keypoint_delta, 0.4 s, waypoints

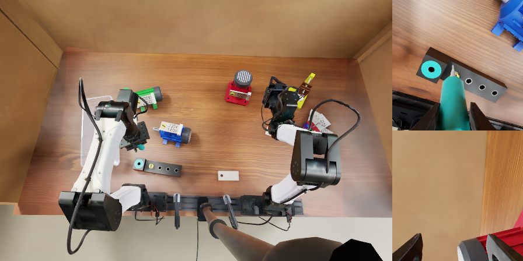R 305 763 503, -1 24 97, -6 97 -24, 53. L -217 747 238, 0 100 -3, 93 1 36, 21. Camera 930, -1 93 36, 100 1 0

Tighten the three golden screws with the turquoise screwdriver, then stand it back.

R500500500500496501500504499 L539473555479498506527500508
